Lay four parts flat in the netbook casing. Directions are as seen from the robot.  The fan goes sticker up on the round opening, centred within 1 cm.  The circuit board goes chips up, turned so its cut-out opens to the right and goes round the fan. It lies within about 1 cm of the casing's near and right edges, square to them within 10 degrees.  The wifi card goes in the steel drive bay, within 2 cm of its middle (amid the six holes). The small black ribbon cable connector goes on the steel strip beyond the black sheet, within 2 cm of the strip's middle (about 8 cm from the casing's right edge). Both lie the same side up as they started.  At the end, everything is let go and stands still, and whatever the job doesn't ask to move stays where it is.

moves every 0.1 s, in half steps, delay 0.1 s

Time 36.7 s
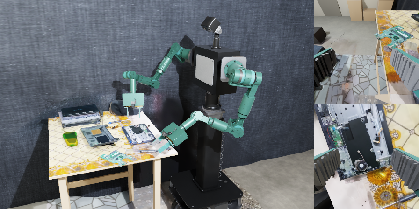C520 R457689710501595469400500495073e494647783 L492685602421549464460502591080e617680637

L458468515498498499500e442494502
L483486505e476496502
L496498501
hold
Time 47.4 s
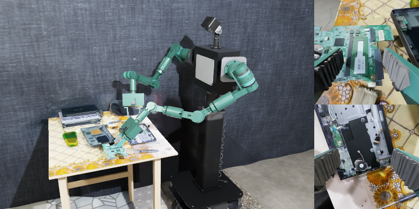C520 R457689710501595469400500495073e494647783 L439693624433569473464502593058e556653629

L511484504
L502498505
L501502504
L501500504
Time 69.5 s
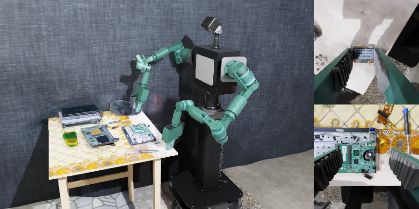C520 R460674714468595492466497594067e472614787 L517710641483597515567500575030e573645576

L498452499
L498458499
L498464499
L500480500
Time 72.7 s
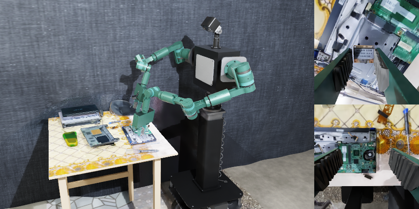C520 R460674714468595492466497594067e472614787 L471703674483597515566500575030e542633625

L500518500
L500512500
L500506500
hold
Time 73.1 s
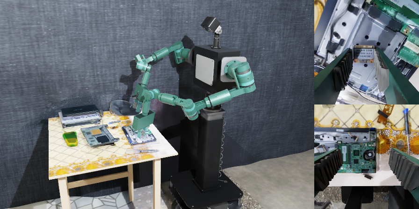C520 R460674714468595492466497594067e472614787 L471707674483597515566500575030e543634626

L500500500498500499514
L500500500498500499511
L500500500500500500505
hold
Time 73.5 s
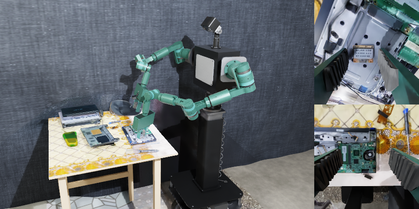C520 R460674714468595492466497594067e472614787 L471707674483597515566500575042e543634626

hold
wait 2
L503482497
L507464494
L518442479
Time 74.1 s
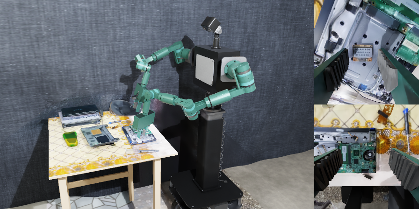C520 R460674714468595492466497594067e472614787 L472705674483597515567500574042e543634624

L532424465
L539416450
L543414447
L539426452
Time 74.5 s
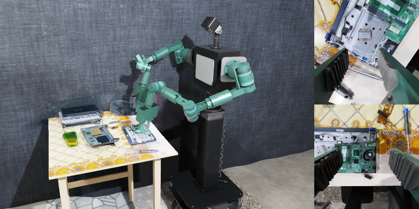C520 R460674714468595492466497594067e472614787 L479689667483597515567500574042e543632613

L533436461
L518466479
L503490492
hold
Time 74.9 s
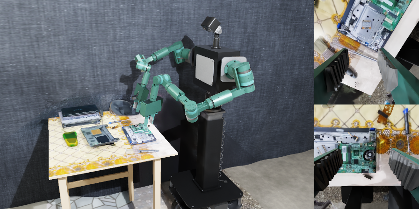C520 R460674714468595492466497594067e472614787 L484678661483597515567500574042e544630605

hold
hold
hold
hold
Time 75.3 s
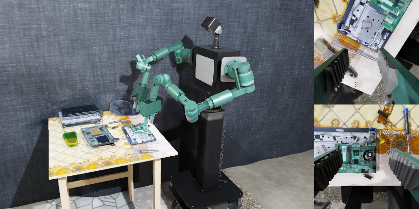C520 R460674714468595492466497594067e472614787 L484678661483597515567500574042e544630605

hold
hold
hold
hold
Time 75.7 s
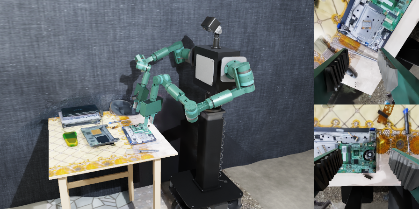C520 R460674714468595492466497594067e472614787 L484678661483597515567500574042e544630605

hold
hold
hold
hold
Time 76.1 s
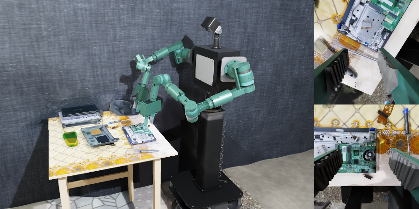C520 R460674714468595492466497594067e472614787 L484678661483597515567500574042e544630605

done
